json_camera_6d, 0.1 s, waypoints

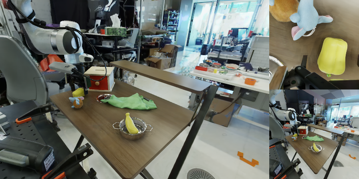R -297 18 758, -3 91 41, -91 -20 37, 88. Camera 360, 4 -91 -41
{"arm": {"position": [-0.297, 0.018, 0.758], "rotation": [-0.417, 0.363, -0.833, -0.908, -0.198, 0.368], "gripper": 0.088}}

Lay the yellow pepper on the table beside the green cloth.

{"arm": {"position": [-0.298, 0.018, 0.759], "rotation": [-0.407, 0.365, -0.838, -0.913, -0.195, 0.359], "gripper": 0.088}}
